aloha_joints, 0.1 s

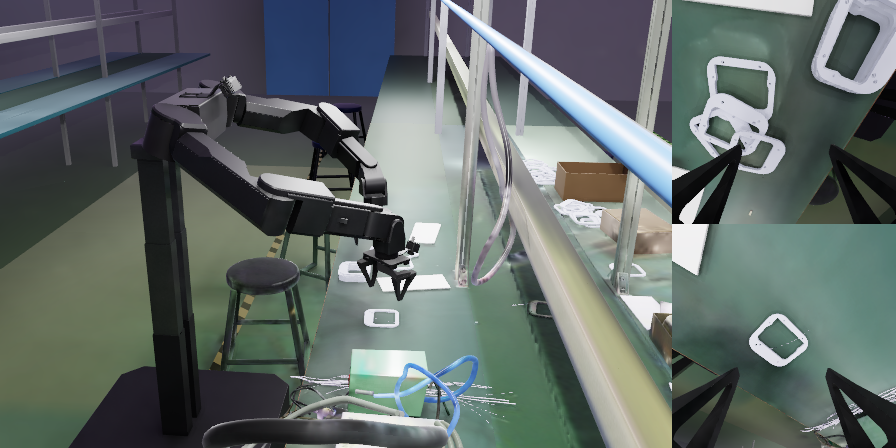R joints -70 36 89 -67 -75 13 73, 525 -243 85, 0 0 -100, 71 -70 0, 99. L joints 73 -32 -101 76 70 -22 -59, 475 144 62, 3 -10 -99, -95 -32 1, 99. Camera 560 -1766 809, -10 93 -34, 99 10 0
[1.267, -0.556, -1.759, 1.332, 1.230, -0.377, -1.037, 0.99, -1.218, 0.632, 1.552, -1.165, -1.310, 0.222, 1.273, 0.99]

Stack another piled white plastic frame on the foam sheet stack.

[1.302, -0.581, -1.786, 1.239, 1.132, -0.585, -0.941, 1.00, -1.215, 0.630, 1.551, -1.159, -1.319, 0.228, 1.275, 1.00]
